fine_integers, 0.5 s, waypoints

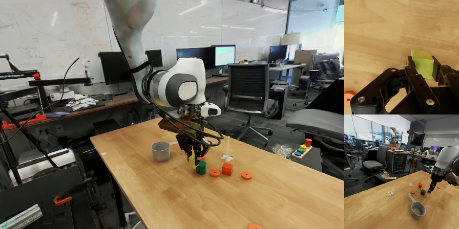R 542 51 78, 0 0 -100, -26 96 0, 28. Camera 209 -355 429, 51 80 -32, 83 -55 -6
54230,5082,7764,4189,-31110,41,2840

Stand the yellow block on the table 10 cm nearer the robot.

49016,5271,4772,4197,-31130,2,0
